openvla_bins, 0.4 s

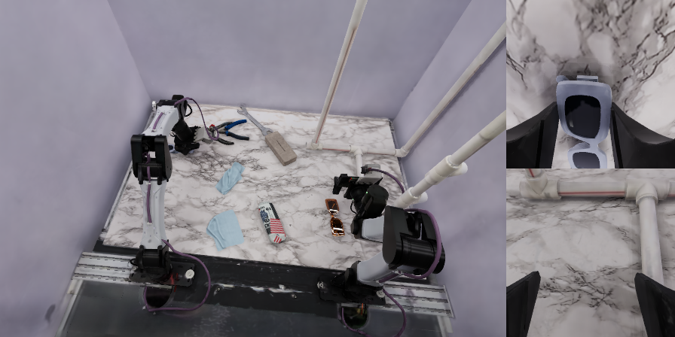R 353 39 977, 0 -72 69, 100 5 5, 90. L -279 -86 1120, 23 48 85, -2 87 -49, 45. Camera 923, 2 -54 -84

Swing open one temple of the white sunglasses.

78 111 144 74 68 163 199 128 116 95 134 118 116 0
